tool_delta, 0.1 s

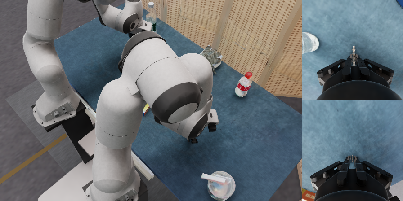R 176 1043 520, 0 100 0, 6 0 -100, 14. L -87 1040 1071, -1 100 0, -19 0 -98, 11. Camera 1064, 0 82 57, 100 0 0

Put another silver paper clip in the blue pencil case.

R500499501500500500499 L500500500500500500489
